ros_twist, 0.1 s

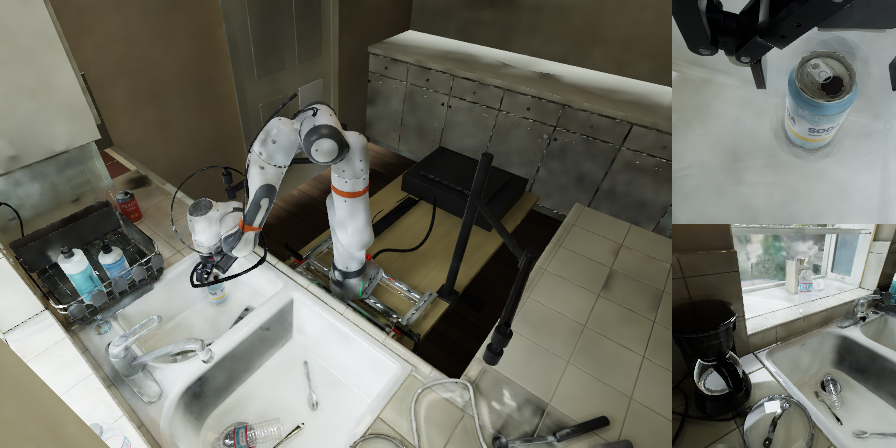R 345 -317 -43, -1 -16 -99, -95 -30 5, 88. Camera 741 616 1001, -56 -51 -66, -67 74 0

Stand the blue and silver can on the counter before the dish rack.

twist: {linear: {x: 0.005, y: -0.023, z: -0.018}, angular: {x: 0.01, y: 0.02, z: -0.15}}
gripper: {position: 0.088}
